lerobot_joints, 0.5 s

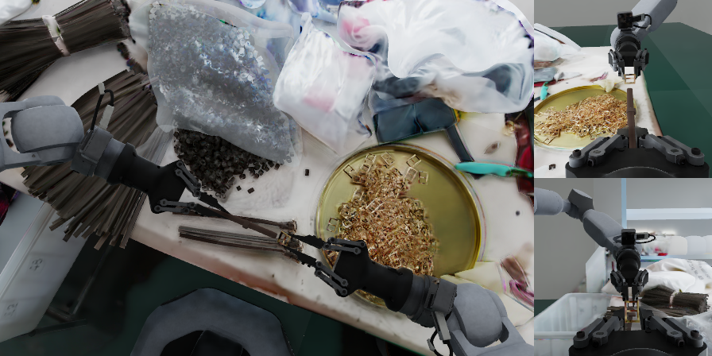R joints 16 19 -84 103 76 34 -55, 349 -72 208, 3 100 1, 100 -3 0, 18. L joints 127 25 -66 -111 -69 -18 38, 353 46 185, -3 -93 -38, -100 3 0, 8. Camera 274 -62 876, 23 9 -97, 37 -93 0
{"right_j1.pos": 15.9, "right_j2.pos": 19.1, "right_j3.pos": -84.1, "right_j4.pos": 102.8, "right_j5.pos": 75.7, "right_j6.pos": 34.5, "right_j7.pos": -54.9, "right_grip.pos": 20, "left_j1.pos": 127.3, "left_j2.pos": 25.4, "left_j3.pos": -65.7, "left_j4.pos": -111.2, "left_j5.pos": -69.0, "left_j6.pos": -18.4, "left_j7.pos": 38.4, "left_grip.pos": 9}

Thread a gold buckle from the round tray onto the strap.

{"right_j1.pos": 13.3, "right_j2.pos": 20.1, "right_j3.pos": -81.4, "right_j4.pos": 103.1, "right_j5.pos": 74.3, "right_j6.pos": 33.6, "right_j7.pos": -53.1, "right_grip.pos": 13, "left_j1.pos": 127.3, "left_j2.pos": 25.4, "left_j3.pos": -65.7, "left_j4.pos": -111.2, "left_j5.pos": -69.0, "left_j6.pos": -18.4, "left_j7.pos": 38.4, "left_grip.pos": 0}
